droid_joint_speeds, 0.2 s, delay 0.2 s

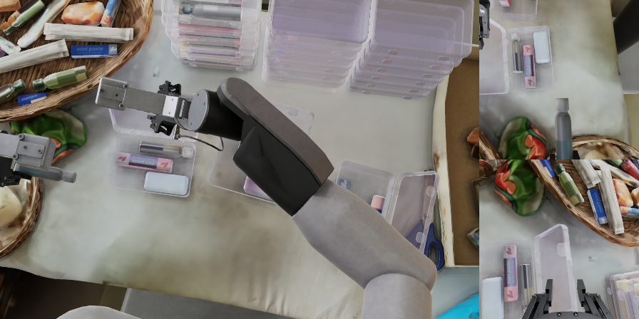R joints 50 4 -70 -75 2 46 42, 417 190 133, 16 52 -84, 98 2 20, 32. L joints -14 106 48 -116 -26 7 -50, 248 363 165, 2 -26 -97, -100 -9 0, 22. Camera 166 -34 1118, 20 6 -98, 27 -96 0

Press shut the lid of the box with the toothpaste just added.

[-0.06, 0.07, -0.03, -0.20, 0.04, 0.15, 0.05, 0.56, 0.00, 0.00, 0.00, 0.00, 0.00, 0.00, 0.00, 0.84]
